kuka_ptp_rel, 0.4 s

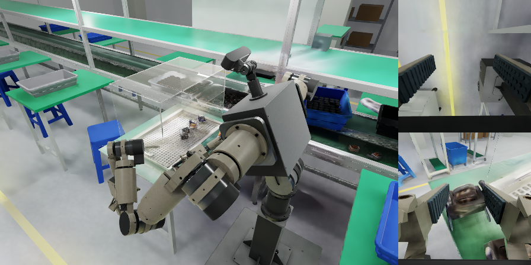R joints -58 105 58 -77 34 33 -51, 395 112 46, 47 78 -42, 86 -52 -1, 44. L joints -148 -72 118 -118 -39 133 -47, 371 455 91, -2 1 -100, 1 -100 -1, 75. Camera -255 806 923, 48 -67 -56, -81 -59 0

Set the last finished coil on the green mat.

R: PTP_REL {A1 1.71, A2 -1.13, A3 -2.04, A4 1.44, A5 -0.22, A6 -1.49, A7 2.75}
R: GRIP(55.9)
